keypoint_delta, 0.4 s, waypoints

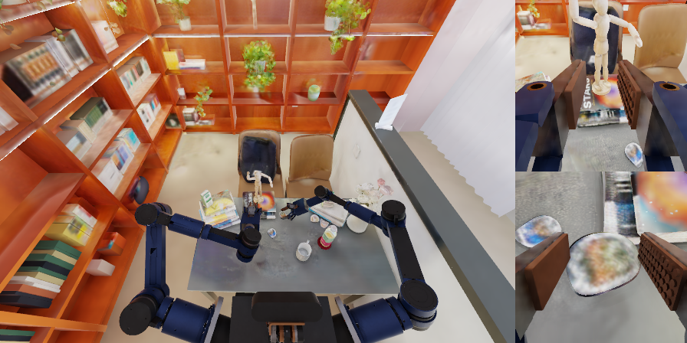R 147 1168 650, -71 70 4, 3 -2 100, 52. L -34 873 538, 7 45 89, 100 -1 -7, 25. Camera 1256, -1 75 66, 100 2 0

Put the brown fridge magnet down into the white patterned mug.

R479408473509481451458465432 L500500500496500500505500500
